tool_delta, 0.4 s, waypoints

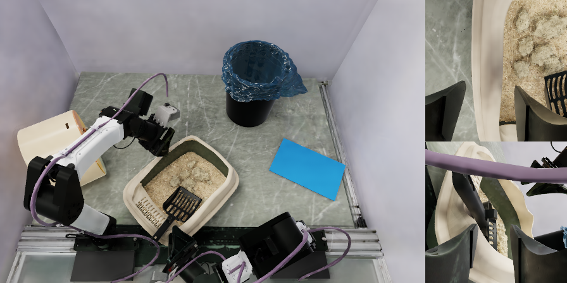R -90 847 178, -72 3 70, 29 -90 34, 40. L -148 826 459, 47 85 24, 68 -18 -71, 56. Camera 965, 3 86 51, 100 -3 0

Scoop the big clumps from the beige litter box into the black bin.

R527471502502516482495 L507502495498501503499
